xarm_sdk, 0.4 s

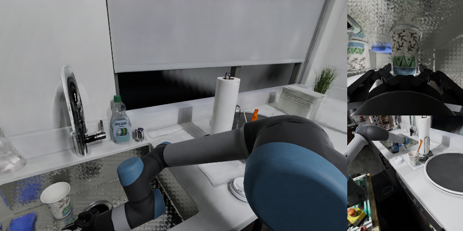R 507 746 -78, 6 96 -26, -100 7 1, 85. Camera 141 580 459, 84 -36 -41, -38 -92 4
arm.set_servo_cartesian([507.2, 746.4, -78.4, 178.9, 74.7, -95.0])
arm.set_gripper_position(849)

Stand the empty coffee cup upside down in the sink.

arm.set_servo_cartesian([504.4, 713.5, 29.9, 179.7, 74.8, -94.2])
arm.set_gripper_position(850)
